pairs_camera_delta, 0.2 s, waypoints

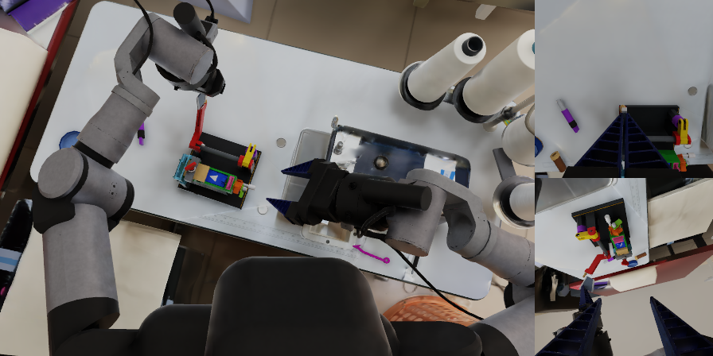R 22 17 886, -68 -9 73, -45 83 -33, 63. L -141 -200 1027, 7 0 100, 94 32 -7, 5. Camera 1159, 0 -18 -98

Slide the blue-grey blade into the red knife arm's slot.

R: position x=+0 y=+0 z=+0 rotation rx=+0.0 ry=+0.0 rz=+0.1 grip=+1 | L: position x=-2 y=-3 z=+0 rotation rx=-0.9 ry=-0.7 rz=-0.4 grip=-5
